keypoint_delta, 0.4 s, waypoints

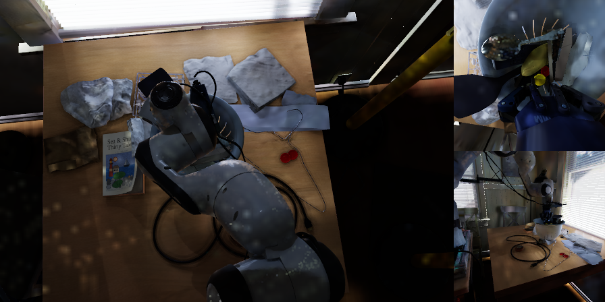R -128 1134 314, -1 100 0, 35 0 -94, 31. Camera 1265, 0 97 24, 100 0 0

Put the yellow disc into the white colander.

R502500501492500515505499480
